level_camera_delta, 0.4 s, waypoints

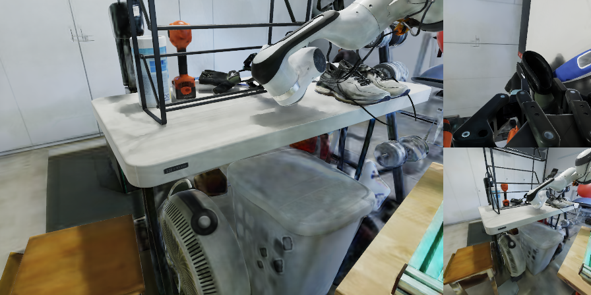R 80 192 1031, -56 26 79, 21 96 -17, 36. Camera 255, -1 44 90, 100 1 0

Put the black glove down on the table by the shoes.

R502497501502502498499
